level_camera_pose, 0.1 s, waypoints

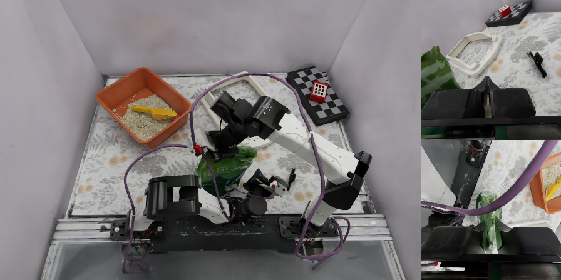R 2 662 331, -60 79 -15, -39 -12 91, 15. L 166 829 355, 42 7 90, 79 47 -40, 0. Camera 940, -1 86 51, 100 1 0
R500666333440579485461488591015 L542707339542507590579547460000

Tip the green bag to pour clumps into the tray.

R500648342432573495474482595000 L538705342542507591579547460000
